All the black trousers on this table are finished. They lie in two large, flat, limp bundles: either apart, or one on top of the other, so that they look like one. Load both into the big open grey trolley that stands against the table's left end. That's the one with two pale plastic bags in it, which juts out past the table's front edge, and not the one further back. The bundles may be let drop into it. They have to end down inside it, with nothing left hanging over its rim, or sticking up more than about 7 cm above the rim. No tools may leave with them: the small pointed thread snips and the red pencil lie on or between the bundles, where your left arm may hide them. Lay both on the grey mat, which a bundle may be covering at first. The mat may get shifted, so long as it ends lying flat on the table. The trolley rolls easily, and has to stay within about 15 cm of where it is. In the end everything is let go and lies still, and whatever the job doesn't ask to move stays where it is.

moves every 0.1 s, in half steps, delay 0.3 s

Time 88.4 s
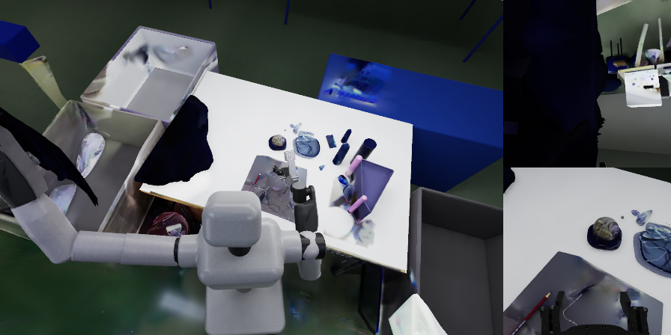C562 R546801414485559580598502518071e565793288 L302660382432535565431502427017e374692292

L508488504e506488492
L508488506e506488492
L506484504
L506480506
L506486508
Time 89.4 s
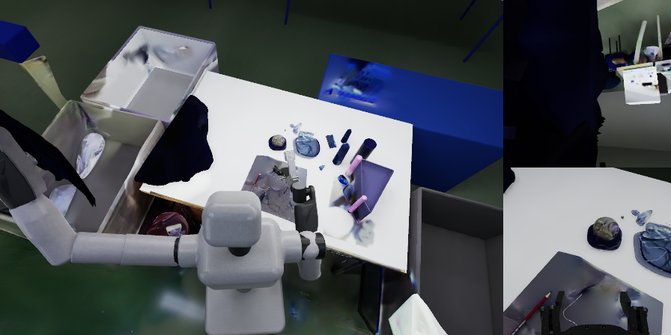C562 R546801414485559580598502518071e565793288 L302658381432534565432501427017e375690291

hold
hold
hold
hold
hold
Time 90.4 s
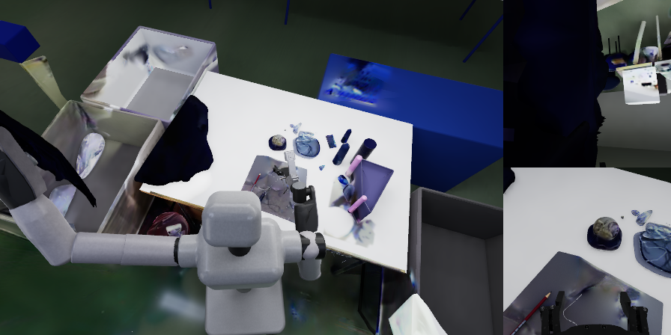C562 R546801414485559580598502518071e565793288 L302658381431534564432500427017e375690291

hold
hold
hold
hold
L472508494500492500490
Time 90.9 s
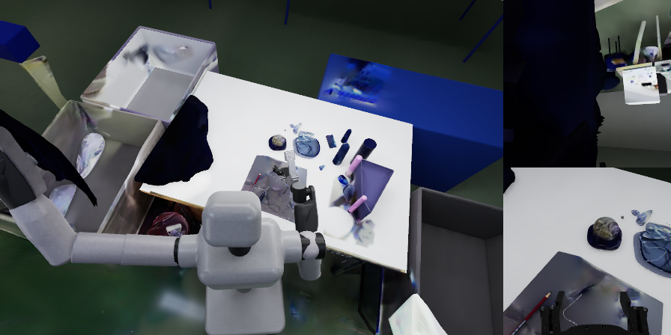C562 R546801414485559580598502518071e565793288 L302658381431534564432501427017e375690291

L443514485500486500490
L425520480500482500490
L427522480500482500490
L429522480500484502490
L453516489498490502490
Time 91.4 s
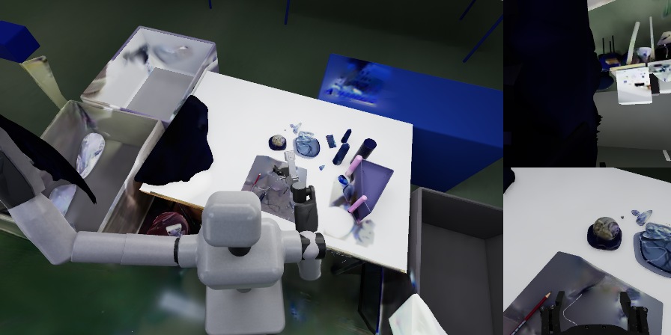C562 R546801414485559580598502518071e565793288 L295659379428533561436501423017e375690292

L455520488498488500490e505490510
L447526489500488500490
L431532480500484500490
L455524486500488500490
L463532490500490500490
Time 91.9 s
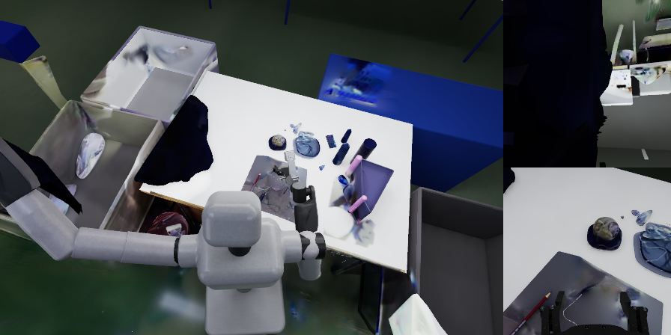C562 R546801414485559580598502518071e565793288 L281664375421533552445501416017e376688295

L458542492502490498490
L445556485500486498490
L463542490498490498490
L469546492500492498490
L467556492502490498490
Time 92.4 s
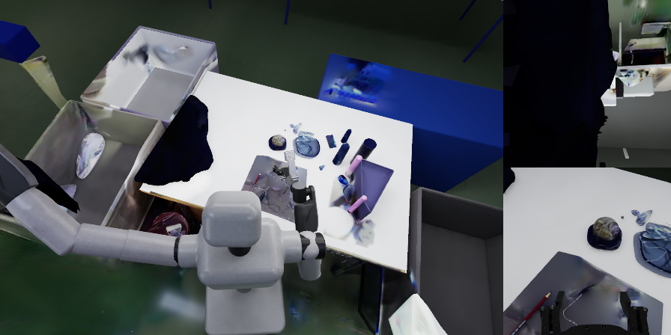C562 R546801414485559580598502518071e565793288 L268671371416532544455503411017e376689298

L459570488502488496490
L476550495500494496490
L482550493500494498490
L477558491502492498490
L475574491504494496490
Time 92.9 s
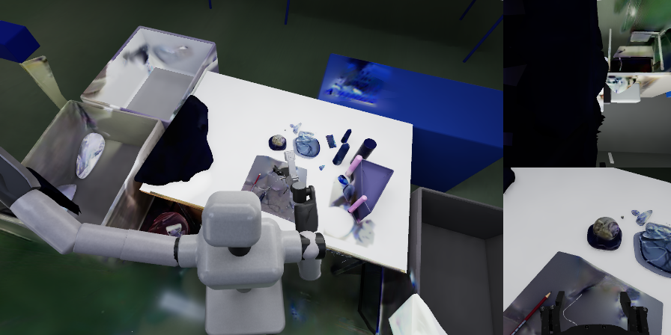C562 R546801414485559580598502518071e565793288 L260683368414534537462505408017e374694300

L486552499
L490552501502498498490
L492558500502496500490
L490578497502496498490
L494556500
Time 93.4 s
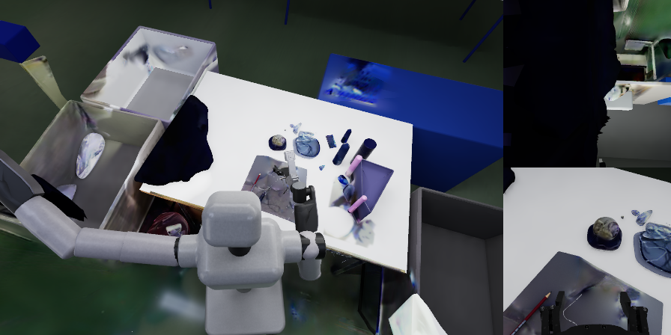C562 R546801414485559580598502518071e565793288 L255696366413536533467508406017e371701298

L498550502502500498490
L502556504
L502576502504502498490
L504556504
L504546506
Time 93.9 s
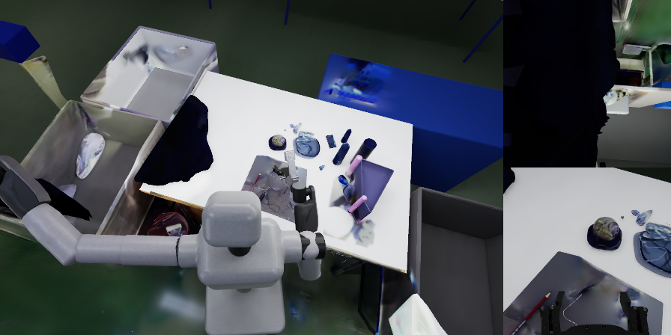C562 R546801414485559580598502518071e565793288 L254710365412536531470510405017e369710294

L506540508502502500490
L504548504
L506546506502502498490
L506528506
L504516508
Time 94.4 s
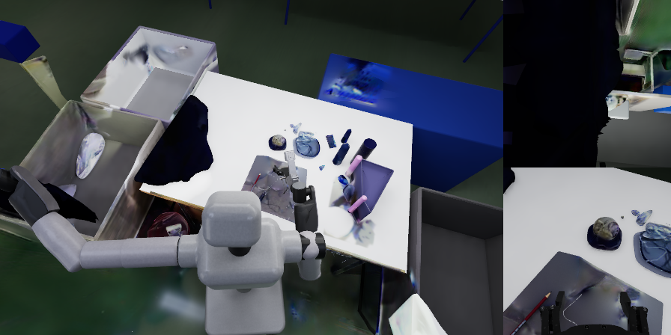C562 R546801414485559580598502518071e565793288 L254725365413537532470512405017e368721291

L504512508504502502490
L504514508
L504514508
L504510508
L504508508
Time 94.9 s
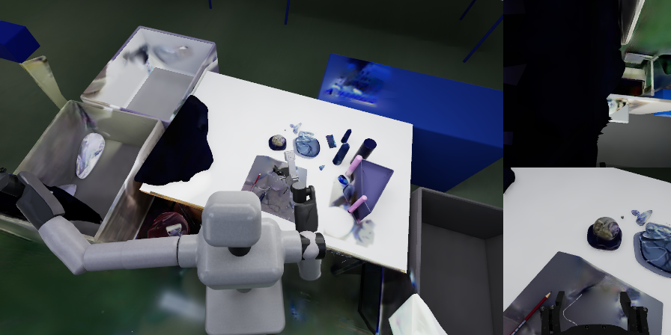C562 R546801414485559580598502518071e565793288 L254732364413537532470513405017e368728290

L504510508502502500490
L506506508
L504502508
L504498508
L504496508
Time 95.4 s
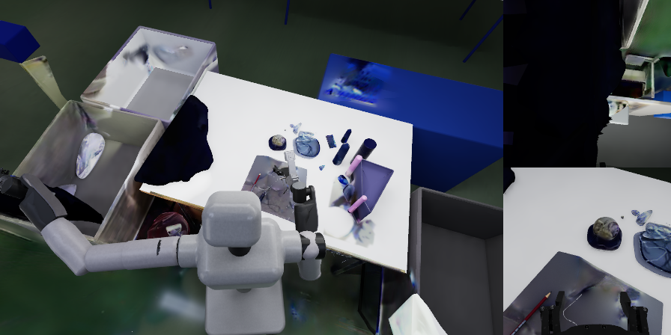C562 R546801414485559580598502518071e565793288 L254736364413538533471515406017e368730290

L504496506
L504496506
L502498504
L502502504
hold
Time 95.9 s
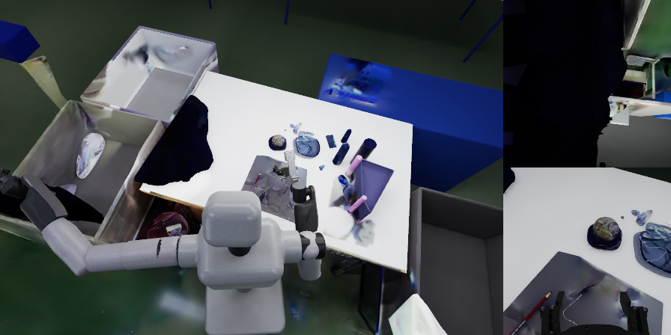C562 R546801414485559580598502518071e565793288 L255736365413537533470515406017e368730290

hold
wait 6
L500526500
L502554500502500498490
L502576498
L504582500502500496490
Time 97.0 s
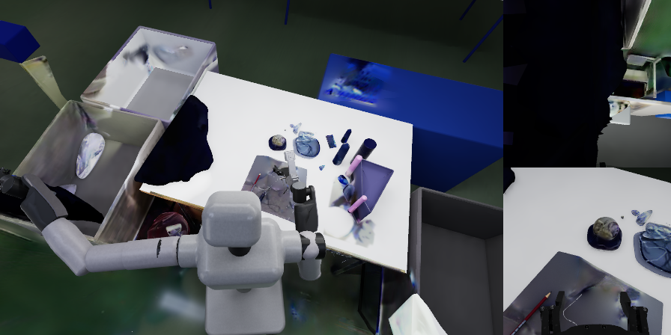C562 R546801414485559580598502518071e565793288 L255736366413537534469515406017e368731289

L502552500
L509540518
L518542537498500500490
L514530527
L516512537494500500490
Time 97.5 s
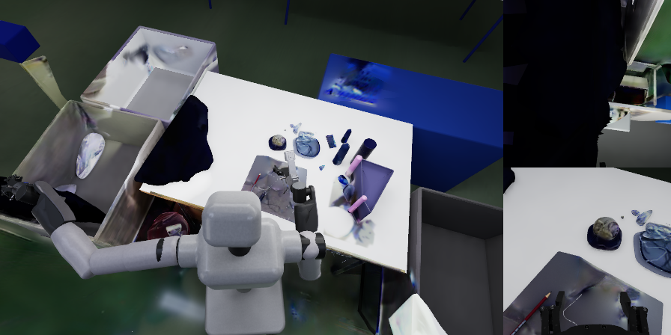C562 R546801414485559580598502518071e565793288 L256752366414538534470516406017e370737288

L519494555494498502490
L512488541494500504490
L512490537494500504490e500494532
L515494547492496504490
L514496541
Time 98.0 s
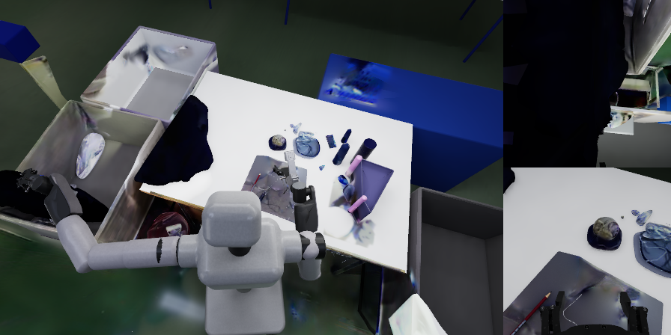C562 R546801414485559580598502518071e565793288 L261759377415540533469512406017e369735293

L523502549498500498490
L525508551492498500490
L520508543
L525510547494500498490
L529516552488500501490
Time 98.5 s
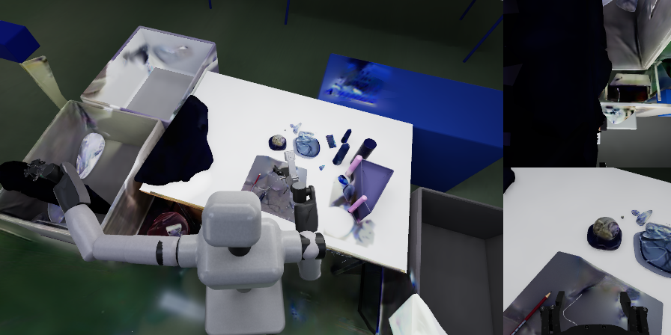C562 R546801414485559580598502518071e565793288 L266758388413539530469505405017e371738303

L527514545492500500490
L531520546490500501490
L535526550486498501490
L533524546490500499490
L535526546488502499490
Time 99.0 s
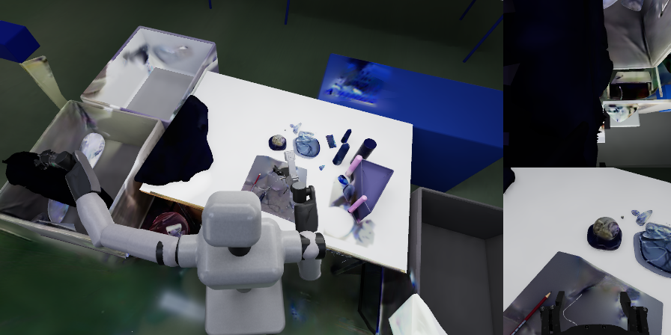C562 R546801414485559580598502518071e565793288 L271758399412539528469499405017e374741314

L537524552484500503490
L533524544488500501490
L530526538488500499490
L528526536486498501490
L526524529490500501534
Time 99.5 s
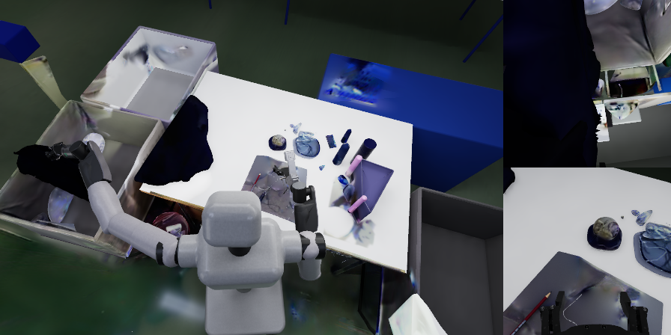C562 R546801414485559580598502518071e565793288 L278761411411538525469491405017e379741326

L517520511494500498534
L508518498494500498528
L510524501492500496509
L510528499492500494500
L512528501492500494500
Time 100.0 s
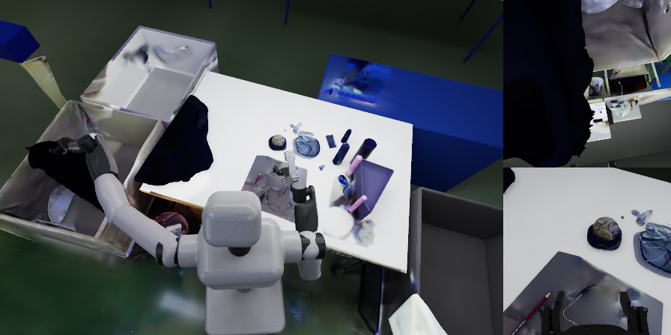C562 R546801414485559580598502518071e565793288 L281761417410537524470488405045e383739333

L508518502
L504512500
L520486499498500500507
L536464498500500500507
L552442501500502500514
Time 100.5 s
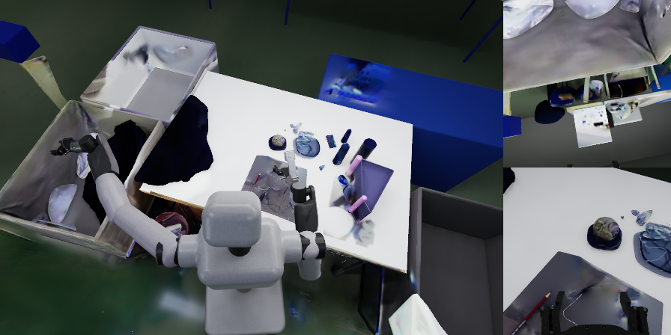C562 R546801414485559580598502518071e565793288 L282764417411539523470485406050e383740333

L558432497500502500510
L550440501502502502511
L538454500502502502506
L522480501
L506492500
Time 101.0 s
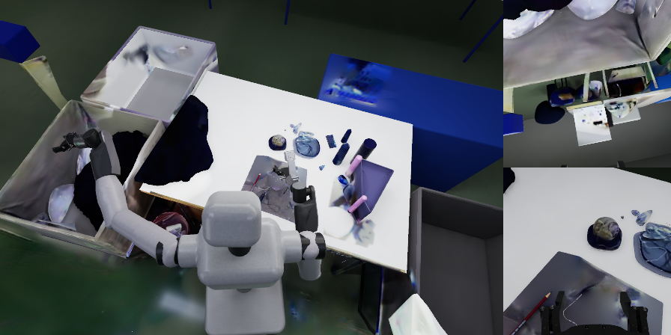C562 R546801414485559580598502518071e565793288 L293752416411540522470485406065e381742329

hold
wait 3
L518516497506502492496
L538530496513504483500
L550538493519508479489
L554542493523510477491
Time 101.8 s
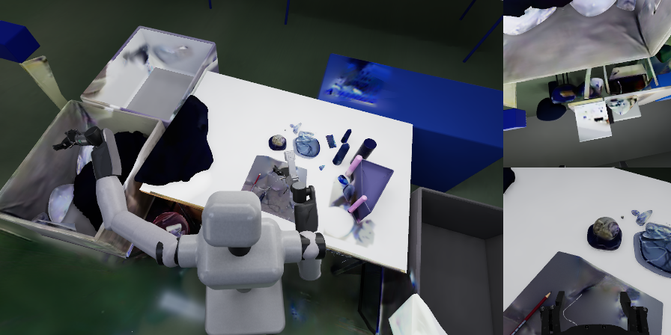C562 R546801414485559580598502518071e565793288 L297749416412540523469487406069e380743327

L532526492513504487495
L534530492513504485492
L550540495521508477492
L532528490513506485494
L532528490513504485491
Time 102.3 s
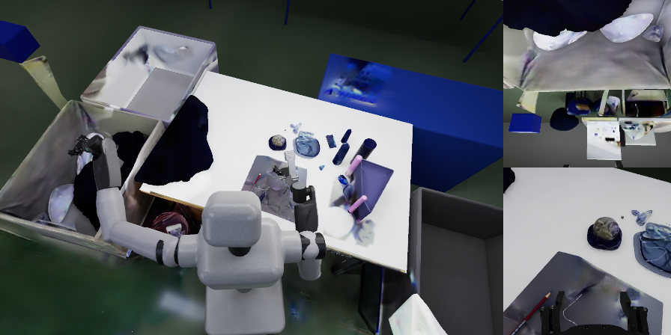C562 R546801414485559580598502518071e565793288 L308757415421551535463507407058e379750317

L548536495521506479492
L534530494513506485495
L536534492513506485492
L550538495521508477492
L536534494513506483495
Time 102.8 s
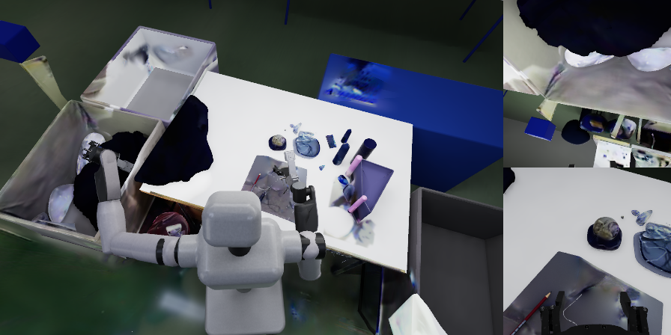C562 R546801414485559580598502518071e565793288 L319765414433557548461528412044e378756308

L532534492511504485491e504514464
L546540497517506479492e510522457
L536538494511506483495
L536542494511506481491
L544548498513508477491
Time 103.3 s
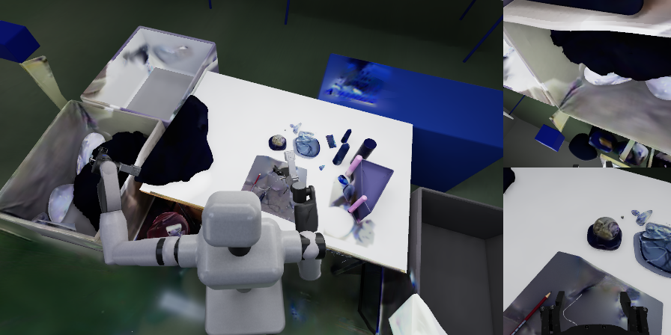C562 R546801414485559580598502518071e565793288 L329772413445559559462546420032e380762299

L540548496511506479494
L536548498509506479494
L542554500509508477495e517518477
L540556498507508480500e515516477
L534560498505506478494
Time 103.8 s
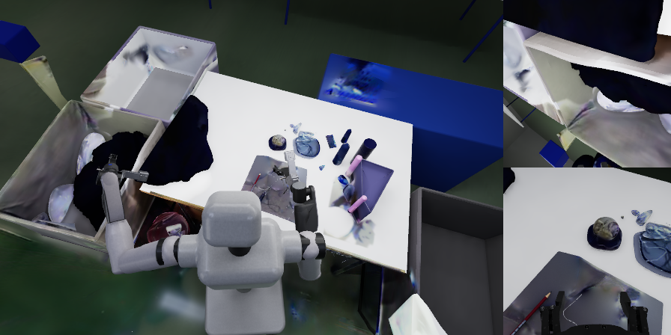C562 R546801414485559580598502518071e565793288 L339783412460561569467560427021e385769292

L536564500505506476494
L536566500505506476500
L536566502503508476500
L534568502501510476500
L536568504501508478500
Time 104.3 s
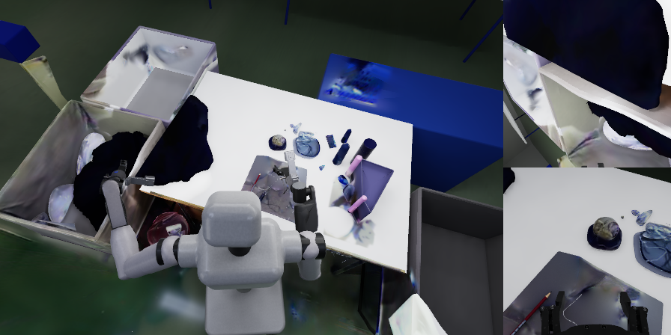C562 R546801414485559580598502518071e565793288 L349796413477562575474571434012e389773289

L534564504503508478494
L532558504503508480494e502502504
L524550503501506482500e498498504
L520542501499504486500
L512528503499502490500
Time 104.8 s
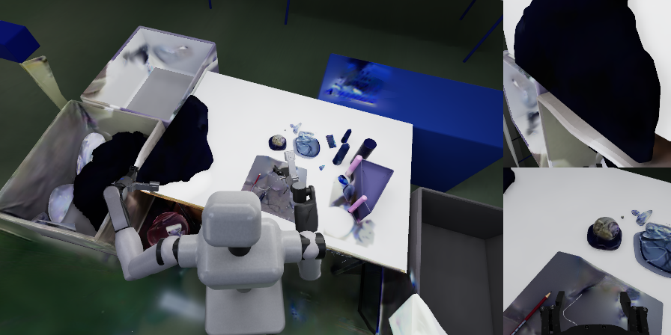C562 R546801414485559580598502518071e565793288 L359812414496563578484576438006e393776289

L512522505502502492496
L512518503502502494500
L510520501500502494500
L508516504500502494500
L508514504500502494500
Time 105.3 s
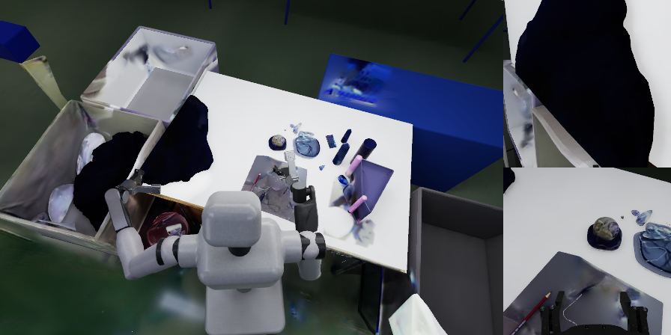C562 R546801414485559580598502518071e565793288 L363819414505562578489578438000e393777290

L510514503502502494500
L510514503
L506510502
L502504502
hold
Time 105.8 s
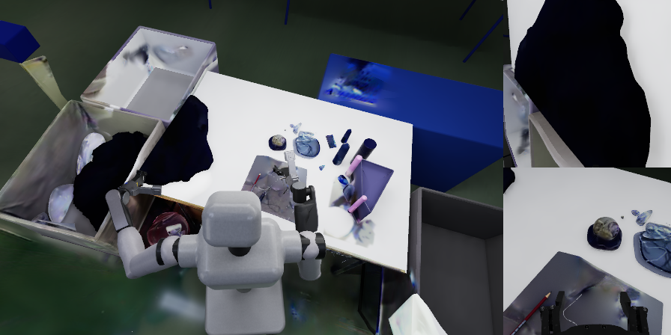C562 R546801414485559580598502518071e565793288 L365823414509562578491579439000e393777291

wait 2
L500508502
L502516502
L502522500
L502522500
L500522500
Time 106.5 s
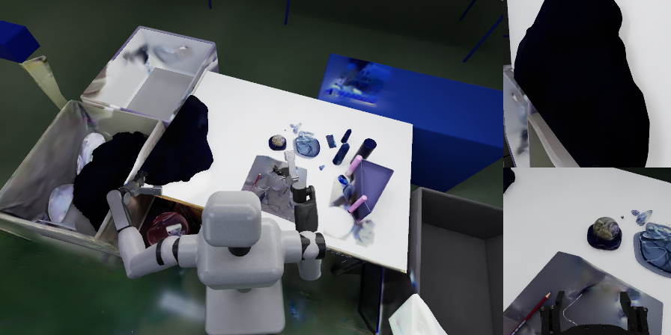C562 R546801414485559580598502518071e565793288 L365825415509562578492579439000e394777292

L502520500
L502512500
L502504500
L510504495
L519504489
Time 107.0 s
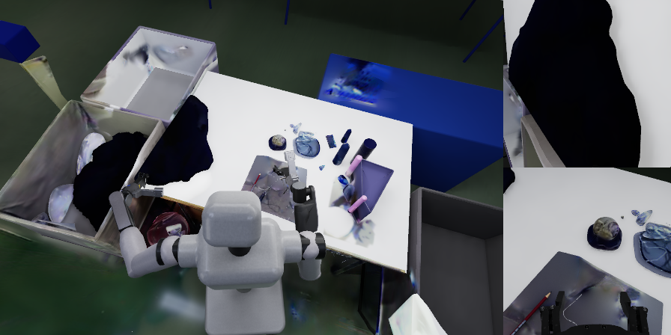C562 R546801414485559580598502518071e565793288 L365829415510561578492579439000e395778292

L523504485
L523504485
L523504485
L523504485
L513504489
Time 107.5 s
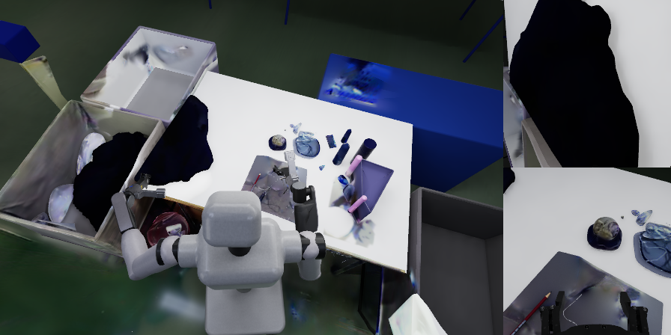C562 R546801414485559580598502518071e565793288 L369829413510561578492579439000e396779290

L512504491
L514504491
L515504489
L513504489e497496486
L513504489e497496486
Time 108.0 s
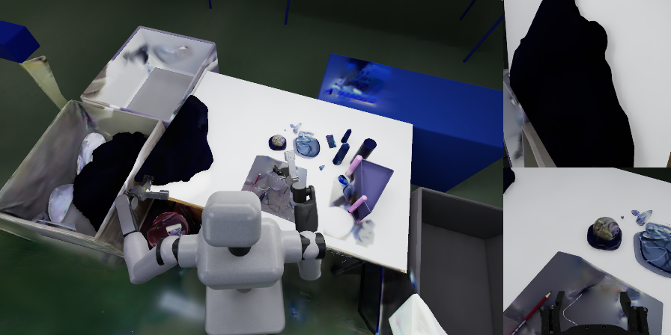C562 R546801414485559580598502518071e565793288 L373829411510561578492579439000e397780286

L513504489
L512504491
L506504494
L502504496
L500504496
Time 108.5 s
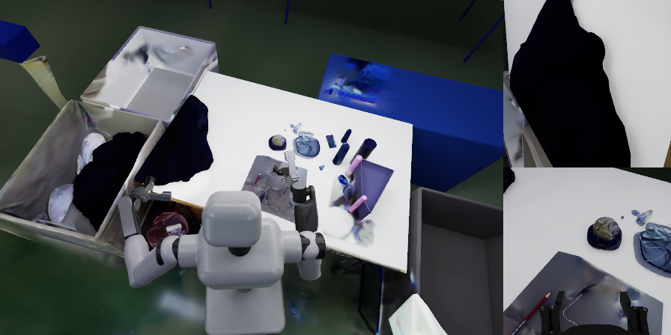C562 R546801414485559580598502518071e565793288 L376829409510561578492579439000e398780283

L500504498
L500504498
L500504498
hold
hold
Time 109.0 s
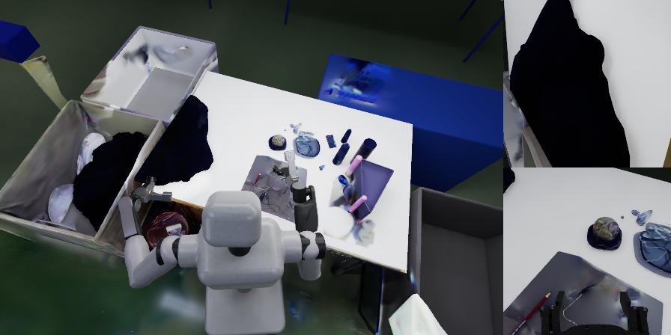C562 R546801414485559580598502518071e565793288 L376829409510561578492579439000e398780283

hold
L492498508
L483492521
L476492533
L474494538
L482494529
L483494523
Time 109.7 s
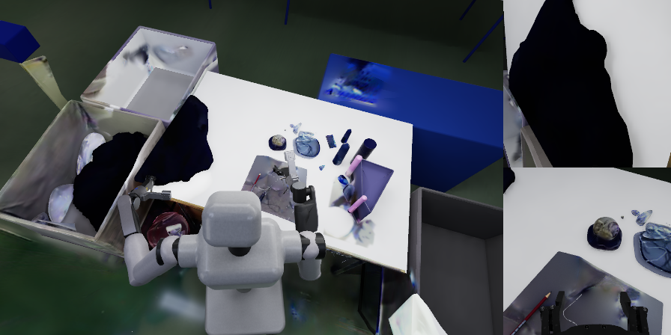C562 R546801414485559580598502518071e565793288 L375829411510562578492578438000e397780285

L485494523
L485494521
L489494519
L491494515
L494494508
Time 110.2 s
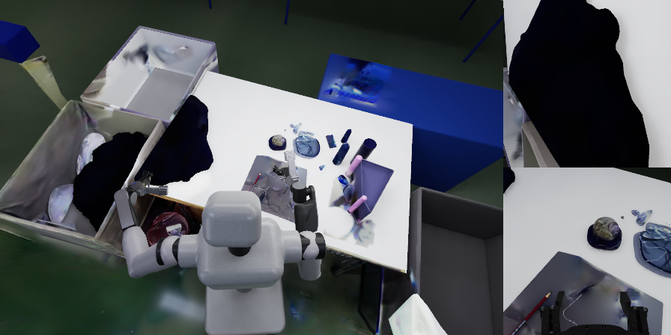C562 R546801414485559580598502518071e565793288 L370829417510562578492578438000e395779292

L498494504
L498500504
L498504504
L498510504
L500514502
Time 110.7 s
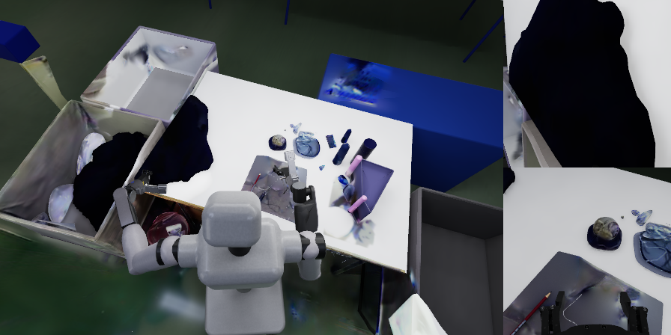C562 R546801414485559580598502518071e565793288 L369829419510562578492578438000e395778295

L502512500
L502512496
L502512496
L502512496
L502512496
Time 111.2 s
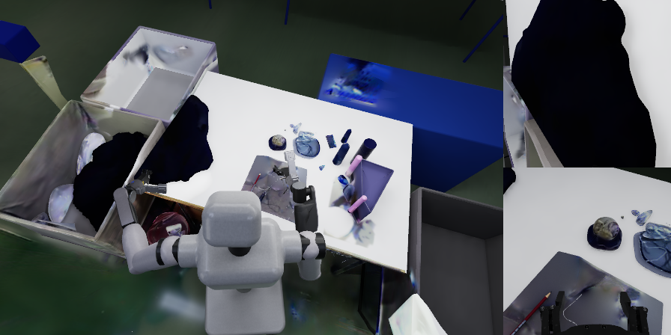C562 R546801414485559580598502518071e565793288 L369829420510561579492580440000e395778295

L502512496
L502512496
L502512496
L502512496
L502512496
L502512496
L502512496
L502512496
L508510494
L512508491
L521508487
L527508482
L529510482
L529510482
L529510482
L531510480
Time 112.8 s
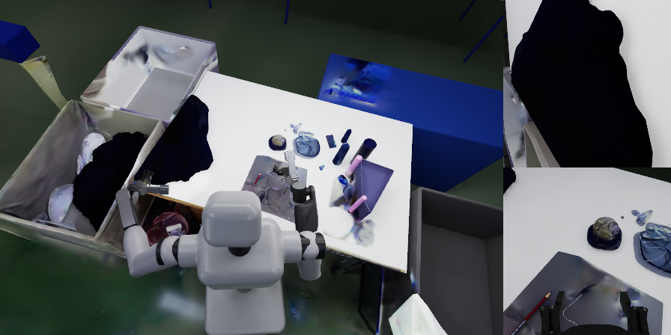C562 R546801414485559580598502518071e565793288 L372829418509561579492579440000e396779293

L533508480
L533508482
L529508484
L523508485
L519508487
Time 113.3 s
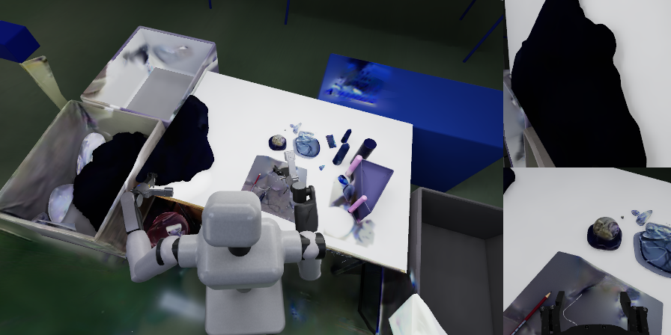C562 R546801414485559580598502518071e565793288 L377829415509561579492579440000e398781288

L514508491
L512508491
L515508489e495496490
L517508487e497496488
L517508489
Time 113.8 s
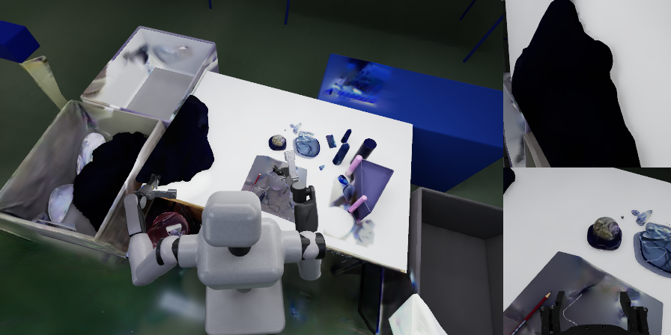C562 R546801414485559580598502518071e565793288 L381829413509561579492579440000e400781284

L512508491
L508508496
L506508496
L504508496
L504508496
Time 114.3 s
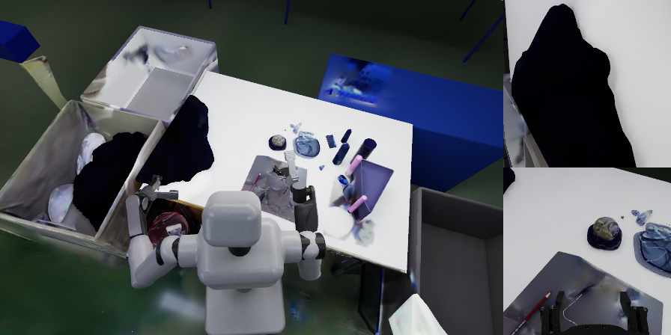C562 R546801414485559580598502518071e565793288 L384829411509561579492579440000e400781282

L504508496
L504506496
L504506496
L504506496
L504506498
L504506498
L504506496
L504506496
L504510498
L504512498
L504516496
L504518496
L504518496
L504518496
L501516490
